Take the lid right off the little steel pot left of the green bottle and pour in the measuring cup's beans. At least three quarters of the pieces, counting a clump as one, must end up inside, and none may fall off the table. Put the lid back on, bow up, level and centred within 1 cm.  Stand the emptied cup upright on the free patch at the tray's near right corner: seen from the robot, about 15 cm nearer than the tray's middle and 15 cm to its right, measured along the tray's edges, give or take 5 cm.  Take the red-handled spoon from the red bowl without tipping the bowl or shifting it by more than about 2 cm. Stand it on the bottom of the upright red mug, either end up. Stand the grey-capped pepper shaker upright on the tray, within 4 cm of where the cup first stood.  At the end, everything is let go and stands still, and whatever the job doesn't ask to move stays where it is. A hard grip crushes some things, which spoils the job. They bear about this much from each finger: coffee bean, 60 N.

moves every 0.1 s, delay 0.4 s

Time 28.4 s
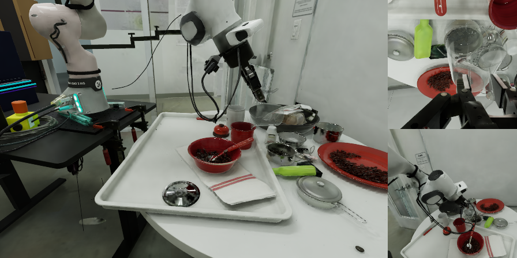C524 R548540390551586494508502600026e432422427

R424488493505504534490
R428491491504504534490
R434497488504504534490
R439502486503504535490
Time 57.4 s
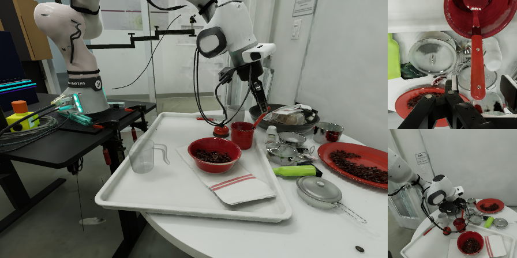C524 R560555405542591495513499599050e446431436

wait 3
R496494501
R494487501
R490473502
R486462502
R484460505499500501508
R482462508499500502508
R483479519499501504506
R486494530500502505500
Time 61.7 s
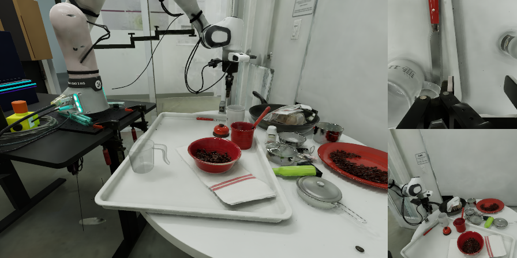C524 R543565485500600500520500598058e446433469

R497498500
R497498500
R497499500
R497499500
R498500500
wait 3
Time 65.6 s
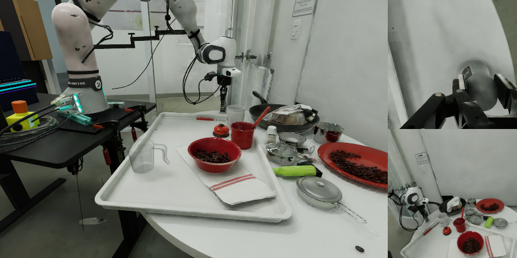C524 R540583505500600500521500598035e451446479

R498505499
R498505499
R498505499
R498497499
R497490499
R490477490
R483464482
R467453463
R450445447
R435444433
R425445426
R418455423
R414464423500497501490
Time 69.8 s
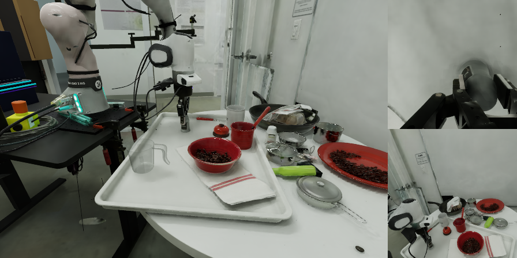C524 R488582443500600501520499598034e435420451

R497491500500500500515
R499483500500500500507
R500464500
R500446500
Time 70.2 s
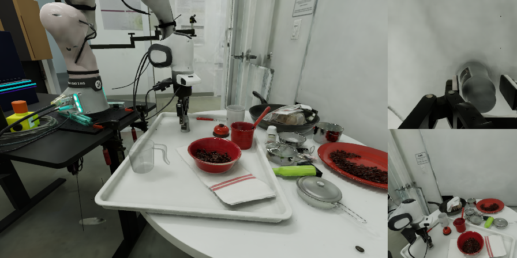C524 R487582443500600501520499598053e435420451

R499434502
R498427505
R494437506
R492450506
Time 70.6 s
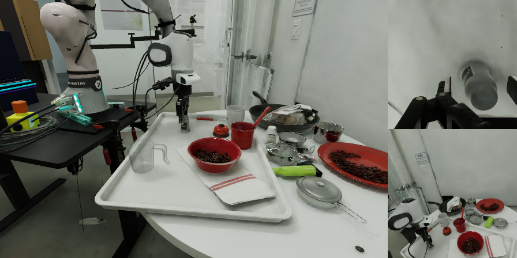C524 R488580442500600500520500598064e432418451

R490468505
R490482504
R491490503
R493494502
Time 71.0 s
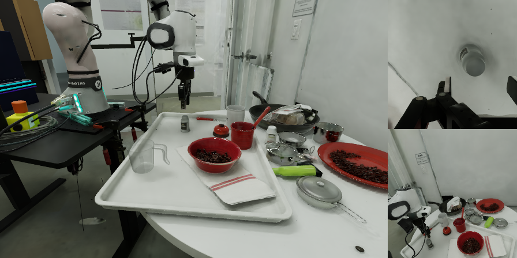C524 R490563442501600501519499598064e419410451

R494494502
R495493502
R497493502
R498494502
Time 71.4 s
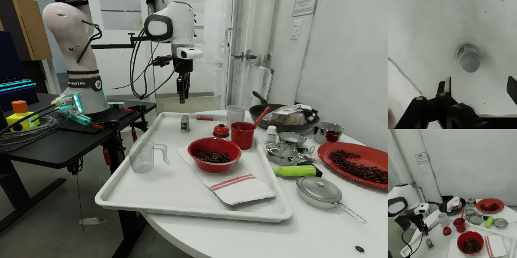C524 R489559442501600502519498598064e413408450

R499496501
hold
hold
hold
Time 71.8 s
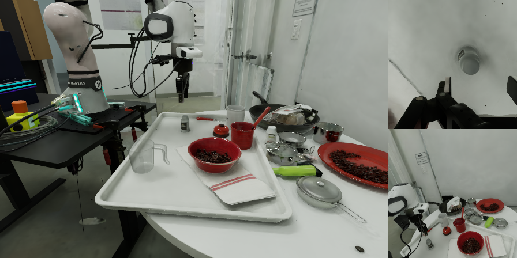C524 R488558443500600501520499598064e412408450

hold
hold
hold
hold
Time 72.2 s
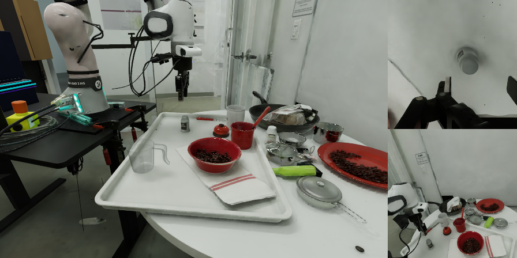C524 R488557443500600501520499598064e410407449

hold
hold
hold
hold
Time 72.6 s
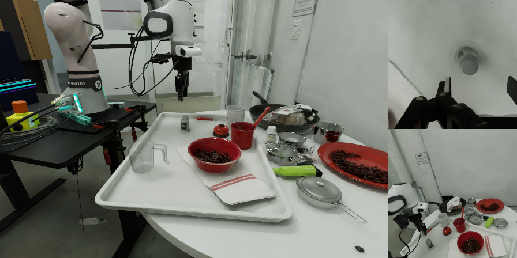C524 R487557443500600501520499598064e410407449

hold
hold
hold
hold
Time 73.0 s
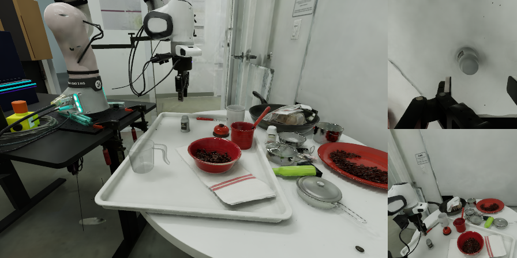C524 R487557443500600501520499598064e410407449

hold
hold
hold
hold
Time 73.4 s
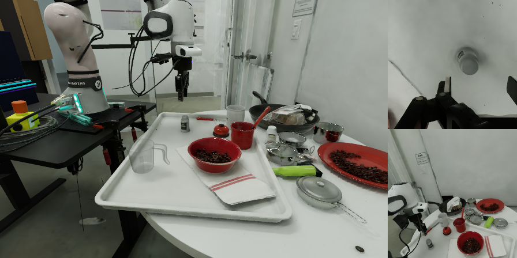C524 R487557443500600501520499598064e410407449

done
